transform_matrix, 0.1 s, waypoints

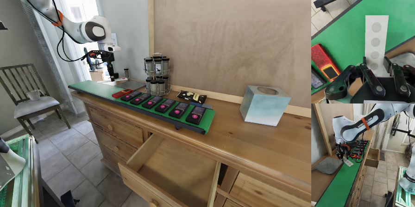R 576 181 105, -3 -4 -100, 33 94 -4, 44. Camera 250 -611 335, 59 66 -47, 73 -68 -4
matrix: -0.942 0.333 -0.033 0.576 0.334 0.942 -0.035 0.181 0.019 -0.045 -0.999 0.105; gripper: 0.044

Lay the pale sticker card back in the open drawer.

matrix: -0.878 0.479 -0.002 0.543 0.479 0.878 0.005 0.122 0.004 0.004 -1.000 0.115; gripper: 0.004
